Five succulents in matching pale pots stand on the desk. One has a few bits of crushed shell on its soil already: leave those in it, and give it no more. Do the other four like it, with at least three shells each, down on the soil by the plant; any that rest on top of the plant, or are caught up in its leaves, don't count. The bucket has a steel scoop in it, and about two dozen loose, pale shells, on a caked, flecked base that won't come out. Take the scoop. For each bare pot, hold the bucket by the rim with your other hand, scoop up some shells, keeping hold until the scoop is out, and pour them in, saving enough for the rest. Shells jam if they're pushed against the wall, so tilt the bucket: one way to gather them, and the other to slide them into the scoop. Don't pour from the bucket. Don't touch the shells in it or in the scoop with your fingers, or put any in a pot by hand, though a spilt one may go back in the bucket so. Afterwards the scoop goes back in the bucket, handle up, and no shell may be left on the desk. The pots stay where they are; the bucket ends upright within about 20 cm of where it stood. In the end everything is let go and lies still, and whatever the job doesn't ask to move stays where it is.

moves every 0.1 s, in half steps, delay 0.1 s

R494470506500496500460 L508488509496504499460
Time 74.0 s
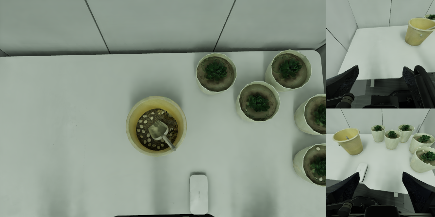C581 R570732206484556581599505516100 L424731194498557582600506498100

R490442513501492499460 L515474516493508496460
R486420517501488499460 L521462521490512496460
R489438514501490499466 L521468519493510496475
R486438520499488499479 L522466523493512496488
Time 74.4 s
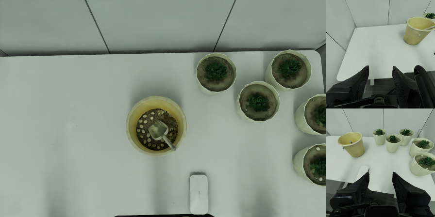C581 R569724208481555581598505519045 L425728196501561579600505495048

R481434527497488497493 L524464530492512494500
R477422531497486497500 L526458536492514491500
R484444524499490499500 L522468529494510494500
R478446527497488497500 L522468534496510493500
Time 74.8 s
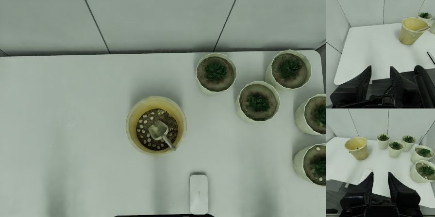C581 R567713212477556580597504526032 L428723200507565576599503488041

R474444534497488497500 L525464543494512491500
R470434543496486496500 L528458551494514491500
R477452534497488497500 L522466540497512494500
R471458536496488496500 L524468544496512493500
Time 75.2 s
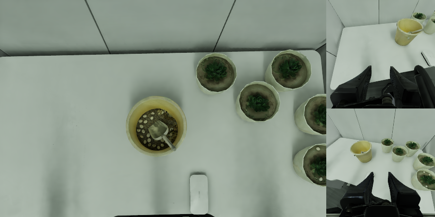C581 R563703217472557577595503532032 L431718206513568572598499483041

R464456543494488497500 L526468553494512491500
R460448553494486494500 L529464564494514491500
R468464539496490496500 L523470550499510493500
R467472543496494496500 L523474555499510490500
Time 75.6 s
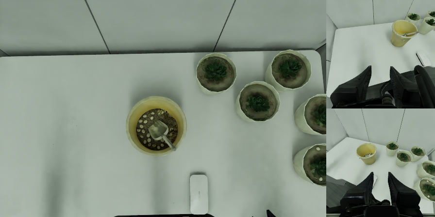C581 R557695223465559573591503541032 L435714213520571567597495476041

R461474552494492494500 L526476564497510489500
R450470560493488493500 L532474575494512489500
R463478545494492494500 L522478557497508491500
R456486543494490494500 L522482560500510492500
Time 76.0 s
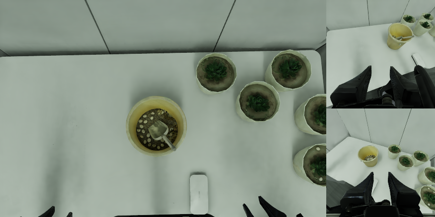C581 R551691231464561570590502545032 L438712223527573563595490472041

R446492547492488494500 L526486570499512490500
R436492557492486494500 L530486582497512489500
R451498542493490496500 L523488564499508490500
R449504539493488493500 L523492564500506492500
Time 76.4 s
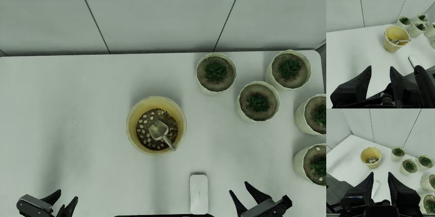C581 R542689239462565565587501550032 L442711233533574559593485466041

R440512542492488491500 L526498572499508490500
R430512549492486491500 L532500584499510487500
R449512536493490493500 L525498565500508492500
R450520535492490491500 L526504564500506492500
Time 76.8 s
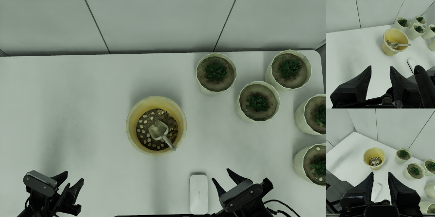C581 R533690246460569560583501555032 L445712244539574555591480463040

R444528535492488491500 L530510571499506490500
R436530537492488491500 L533516582500508489500
R452526528493490493500 L526510561500506492500
R453530526493492493500 L528514560500504492500
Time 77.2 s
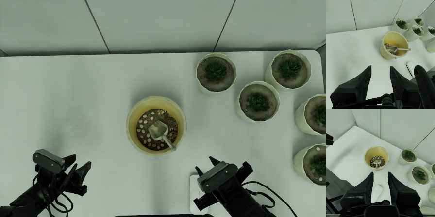C581 R524695252460574554580500560032 L449716254543574551589475461040

R450534526492490491500 L530520565500504492500
R442542529490490490500 L534528575499504490500
R456534521492492491500 L528520557500504492500
R462536515492492491500 L528526554500502492500
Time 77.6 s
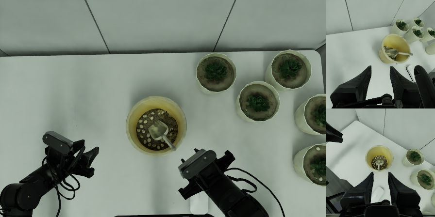C581 R516701257461578548578500563032 L453721264547574549587471459040

R463540514492492491500 L532532558500502492500
R460548517490492490500 L537542567499502493500
R470538512493494493500 L529530550499502493500
R477538511493496493500 L528534546500502494500
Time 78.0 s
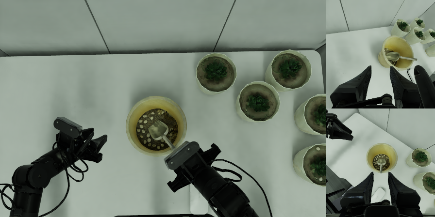C581 R510708259463582543575499566032 L457728273550574546585468459040

R479540510493496493500 L532540547500502494500
R479542510490496493500 L536548551497500494500
R483534508493498493500 L531538540
R491536503493498493500 L527526530
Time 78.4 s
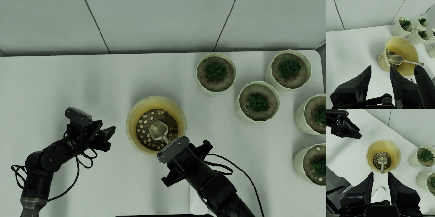C581 R508715260466586539575499567032 L461736279551574543585466459040

R499540496490498493500 L524514524
R503542492489498491500 L522510523
R506544492490498490500 L520508520
R504540493492498491500 L517506517
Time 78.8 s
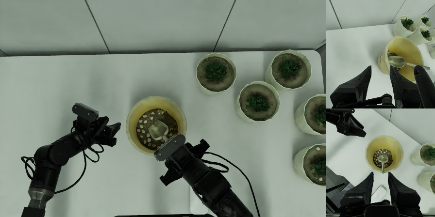C581 R507719260469588535574500567032 L464741282551574543584465459040

R504534493492500491500 L515504516
R503530494493498493500 L514502514
R503528494492500494500 L514502514
R503530494492500494500 L515502513
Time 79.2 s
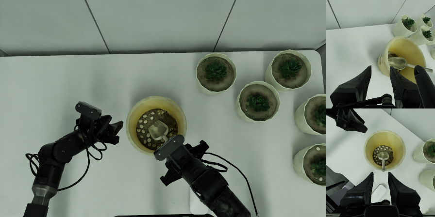C581 R508723259471590532574500567032 L465743283551574543585465459040

R504530496493500493500 L515502513504500496500
R504524496494500494500 L511498511
R503518497496500496500 L508496509
R500514497 L507496507
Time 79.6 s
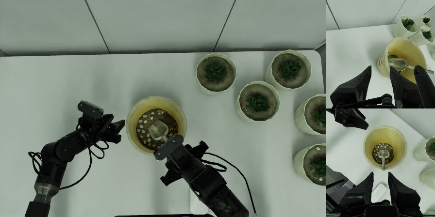C581 R508726258473591530574500567032 L466743284552574544584465459040

R499510499 L506496506
R499510499 L506498506
R499508499 L506496506
R500506497 L504496504
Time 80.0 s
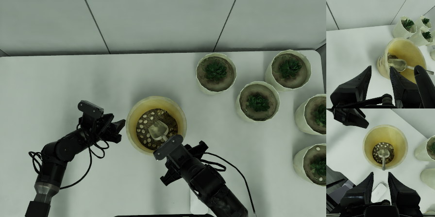C581 R508727258473592530574500567032 L467743284552573544584465459040

L503498503
hold
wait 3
R504524507506502503500 L514504511500506500500
R507550516514506506500 L527510524501512501500
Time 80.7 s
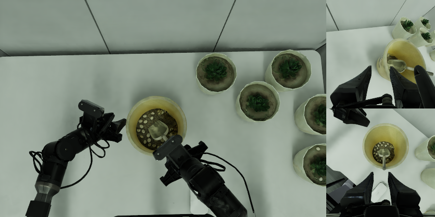C581 R508728258474592529574500567032 L467743285553572545584465459040

R503560523522508512500 L541520530500516500500
R498552530530508516500 L548530529497518500500
R488522537529506519500 L546538522496514501500
R477496539527502519500 L542542517494512500500
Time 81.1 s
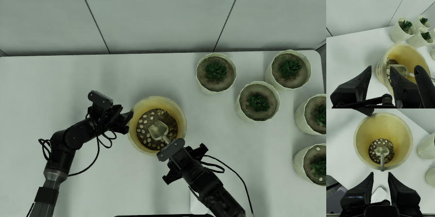C581 R510741259473590536576497565032 L474746292555572542581465452040

R478480532520500514500 L527530507496508501500
R481492527513500510500 L521526504
R484508524508500506500 L520522506
R486518525506500503500 L520520509
